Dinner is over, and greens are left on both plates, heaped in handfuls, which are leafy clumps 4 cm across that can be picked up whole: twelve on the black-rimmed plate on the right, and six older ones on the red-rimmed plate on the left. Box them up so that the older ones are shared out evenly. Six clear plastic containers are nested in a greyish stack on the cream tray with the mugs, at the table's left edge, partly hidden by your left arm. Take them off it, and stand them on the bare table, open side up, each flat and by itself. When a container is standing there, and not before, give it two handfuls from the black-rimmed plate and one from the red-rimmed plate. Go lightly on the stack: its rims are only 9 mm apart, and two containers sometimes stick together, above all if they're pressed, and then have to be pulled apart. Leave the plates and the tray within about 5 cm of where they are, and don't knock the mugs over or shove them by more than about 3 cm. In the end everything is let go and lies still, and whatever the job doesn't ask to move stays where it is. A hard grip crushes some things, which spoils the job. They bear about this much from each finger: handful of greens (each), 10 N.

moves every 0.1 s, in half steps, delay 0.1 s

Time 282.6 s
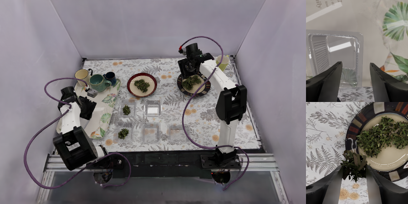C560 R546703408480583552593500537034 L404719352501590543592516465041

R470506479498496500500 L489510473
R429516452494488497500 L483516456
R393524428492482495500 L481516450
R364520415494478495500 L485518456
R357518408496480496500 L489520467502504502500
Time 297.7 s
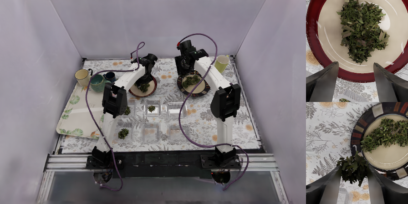C560 R542701411488583554597500522038 L480722408473588540586503551053

L504496504
L504496504
L502498504
hold
L500506498
L500506498
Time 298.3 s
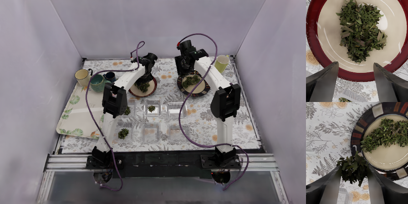C560 R542701411488583554597500522038 L480721408474587541586502551053

R498502484500496500500 L502520498
R495504469500494500500 L504534498
R488510424498486498500 L508554497
R475490391502478500500 L511572495
R462470363508470503500 L510568499
R455462356511466507500 L510562503
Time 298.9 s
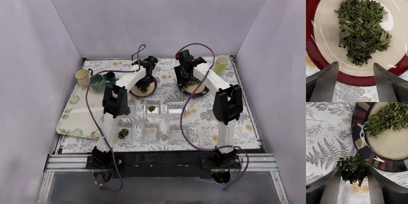C560 R543711400490588546597498526038 L480726407473588540586503551053

R457474357511466507500 L507554507
R461492355506466505500 L505556507
R461504353502466504500 L504556504
R461508351502466504500 L504554502
R464510349500468504500 L502548500
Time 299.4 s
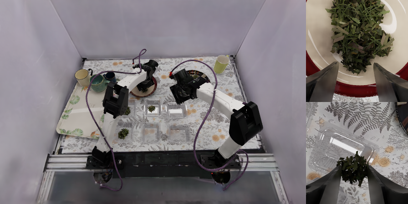C560 R535711366479588542587498548038 L481734408474587541586501551053

R466510348500470504500 L500542498
R467512356500472504500 L500536496498498500495
R470520362498476504500 L498534496498498500495
R480540399498486502500 L499532494498498502494
R489558436 L499530494496498502494
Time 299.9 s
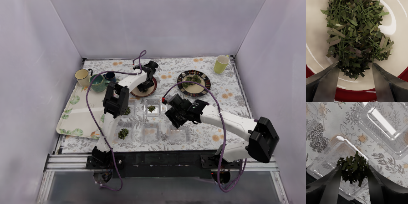C560 R529717335469590532572500570038 L482736408475587542586500551048

R497574476502506502500 L498524496498500502495
R496578500506510503500 L498518496498500502494
R491560511506508505500 L498514496498500500494
R486544515507506507500 L496514496498500500494
R484516514507506507500 L495514493496500502494
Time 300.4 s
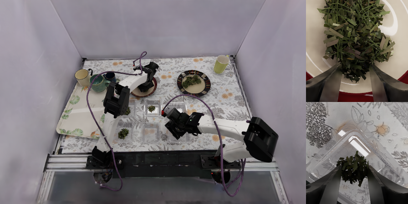C560 R530732328471591530570500571038 L482738408475587542586500551038

R487502513507506507500 L495512491496500502494
R491496511506506505514 L497512492496500502495
R495498508504506502512 L497510492496500502495
R500500504502506500509 L495510491496500502507
L495508491
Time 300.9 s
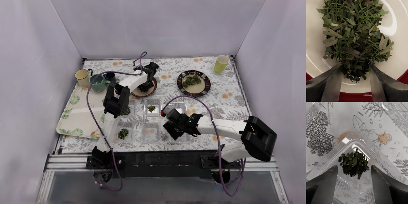C560 R528733330467589532571501571050 L482738408475587543586500551037

R504484500 L495508491
R502468500 L497506492
R502420500 L499492494498500500500
R500370502 L498478496500500498500
R506360537504518504500 L500446500509500495500
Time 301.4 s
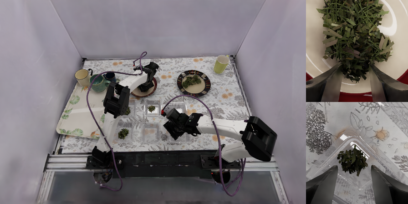C560 R529732329470590532572500569050 L482738408475587543586500551037

R526382561502536502500 L502414502515500492500
R553442590496558498500 L508372505524500486500
R569480612492572495500 L513332511532500481500
R565498624494578497500 L524332519530518485500
R557496631498580502500 L532354517523534490500
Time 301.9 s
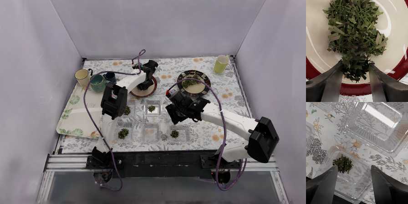C560 R531714345476588542588502547050 L482729409477585548586494551037

R548486636504582504500 L537396514512556501500
R546482640505584507500 L545422515505574509500
R547480642507586507500 L549430515503582510500
R551482642505586507500 L554430520505586511500
R554484638505588507500 L552438520505580509500
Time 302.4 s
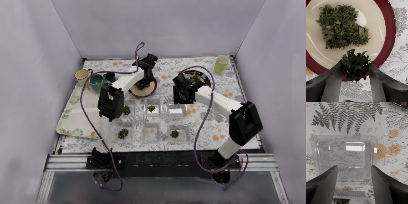C560 R538715368495588548600503503050 L486719409488584553596495529037

R556486635504588504500 L549454515503574508500
R561490629502588504500 L539468510501558508500
R563490625502588504500 L531472507502546504500
R563496607500586502500 L522468504502532502500
R561502589498584502500 L518464504504522498500
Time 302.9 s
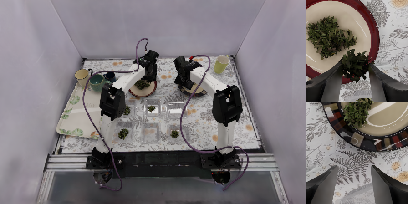C560 R545715400518586548586510449050 L492716412503584553600501493037

R552520562496564500500 L515462506504516496500
R548534541492546497500 L515464506504512496500
R541538514492526495500 L515464506505510494500
R534530506495516493500 L512468505507508495500
R526510499497510494500 L508480501502506496500
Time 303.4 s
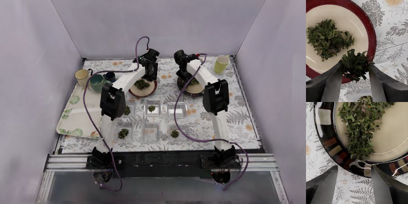C560 R549722413529587540566512426050 L493713412506584554599501487037

R524500499499506494500 L504488500
R522500498498506496500 L502488500
R522500498496504496500 L500488502
R522500498496504496500 L500492502
R522500498497504494500 L498492502
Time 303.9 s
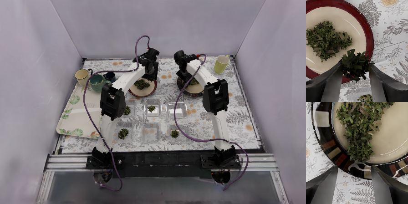C560 R550723414530587539565512425050 L494712412508584553599500484037

R521500496496504496500 L498492502
R517498496 L498492502
R510496497 L500492500
R504494498 L500492500
R500494500 L500492500
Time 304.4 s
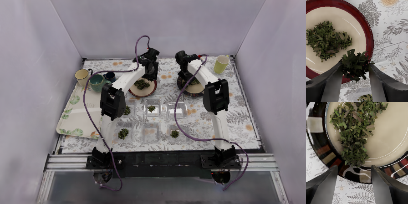C560 R553724413533587537563509423050 L494712412508584554599500484037

R498494502 L500494500
R498498502 L500494500
L500494500
L500494500
L500494500
L500494500
L500494500
L500496500
hold
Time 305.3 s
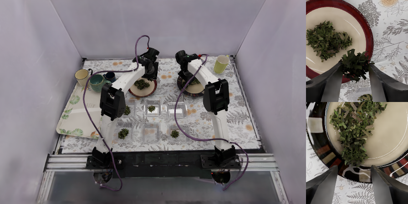C560 R553723413533587537563509423050 L494712412509584554599500484037

hold
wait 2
R500516504504500500500 L500504482500504502500
R500534504506502503500 L502506462500508502500
R499554506506504503500 L499510413498520504500
R502560504506504505500 L505512376496530504500
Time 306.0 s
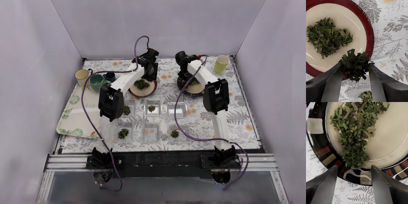C560 R553726413533587537563509423050 L493712409509584553599500483037

R497548512510504505500 L508514348496540502500
R497546514508502505500 L515512341498546500500
R497540514508502503500 L513518338498548500500
R495540512 L513526338496548502500
R500540502 L511532336493548505500
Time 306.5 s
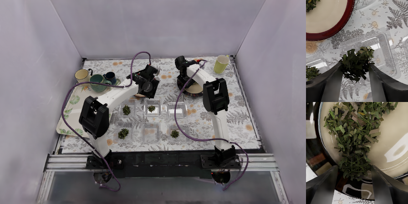C560 R552734415532586540562513423050 L493711376520586547592501461037

R500534496 L508536332491548505500
R503526494498502500495 L506538332491548507500
R501526492496502500495 L500540331489546507500
R501526490496502500494 L498562365491536509500
R503526490494500499494 L493588395489526511500
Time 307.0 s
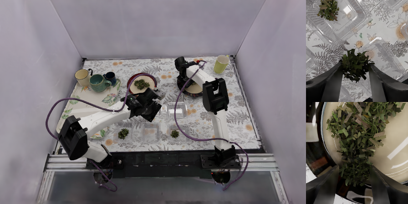C560 R552735416532585542562515423045 L495711343533586538575500434037

R503524488494500499494 L490618443491514511500
R503524486494500499494 L492630477493504509500
R504524484492500499494 L500608496
R502522482490498499494 L508586503
R502520480490498499494 L508558505
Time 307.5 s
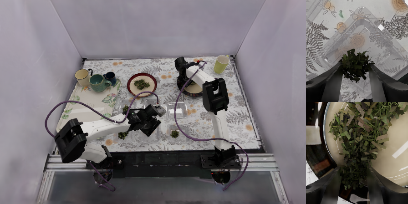C560 R552736418532584544561517423036 L493727332533589532569501427037

R502520478488498499494 L504542504
R502520478488498499494 L498536500496498504514
R503518476488498499495 L494538495495498506512
R502518478488498499495 L491540493493500507510
R502516480490498499507 L489540491493500509500
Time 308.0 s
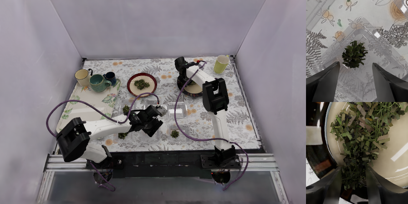C560 R552735418532584544561518422033 L496729334536587534569500427049

R502514480490498499500 L487518493493498509500
R502512480490498499500 L493486493495500506500
R502496484494498501500 L496426498
R499478486498498502500 L498378500
R497440490506496505500 L493364546500492496500
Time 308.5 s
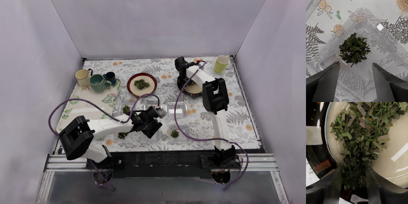C560 R552735418532584544561518422033 L494730333531590531569501427049

R497402492513496507500 L475382584499484494500
R490358497521494510500 L447440623494476499500
R481314512535494514500 L435484640492476503500
R471308525531470507500 L444502647492482503500
R467322529524446499500 L454500650494484497500
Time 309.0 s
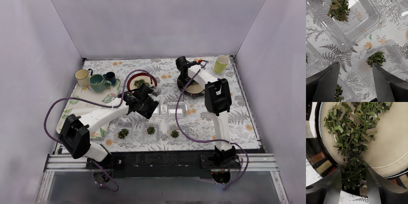C560 R553729414531585543561517423033 L489714354530588536580497441049

R461348528513426487500 L461486659499484494500
R459368524506416481500 L463482661501484490500
R458374520504410478500 L463482663501482490500
R458386518503408476500 L461486659499482492500
R459408512498416478500 L462494649497480492500
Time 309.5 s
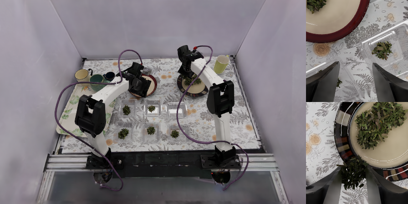C560 R549711417519583553587511452033 L481715387527588540589493456049

R459426506496422477500 L463498639497480494500
R464436502500438484500 L469518603494486495500
R470438499503452488500 L478532576494490495500
R476438501508468497500 L486538535494496497500
R477438510512480501500 L494532517
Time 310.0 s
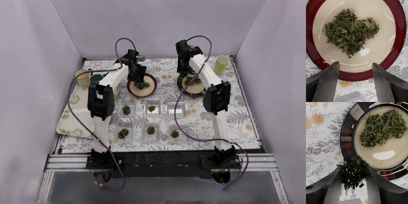C560 R546707417510586550599497486033 L475720411524587542594491466049

R479440512516486504500 L499508512
R478442514517490506500 L499496512
R478442514517492508500 L497494510
R478442514517492508500 L497494508
R478442514517494508500 L497496508
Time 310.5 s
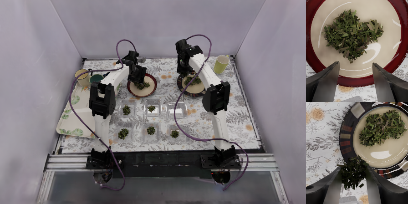C560 R546707416509587549599495490033 L475723412524588541594490467049

R482446514517496508500 L497496506
R489456511514498505500 L495496508
R497466508510500505500 L495496508
R499470508510500503500 L497496506
R502476504508500503500 L500496504
